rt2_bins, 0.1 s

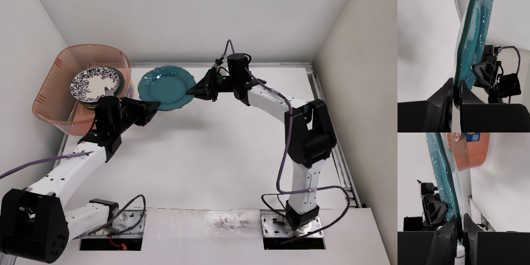R 417 43 214, 26 91 -33, -10 -32 -94, 5. L 357 164 217, 85 -39 -37, 32 -17 93, 6. Camera -109 11 854, 49 0 -87, 0 -100 0

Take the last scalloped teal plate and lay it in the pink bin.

0 127 129 129 129 128 129 122 127 128 127 129 130 129 255
